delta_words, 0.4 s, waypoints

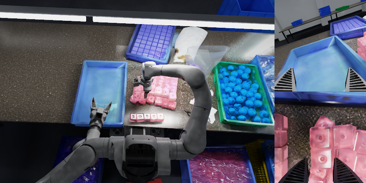R 86 1154 602, 0 100 -1, -5 1 100, 58. L -226 1067 497, 3 36 93, 95 30 -14, 119. Camera 1289, 2 88 47, 100 -2 0

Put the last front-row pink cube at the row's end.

R down 1 away 2 tipaway 0 close 1
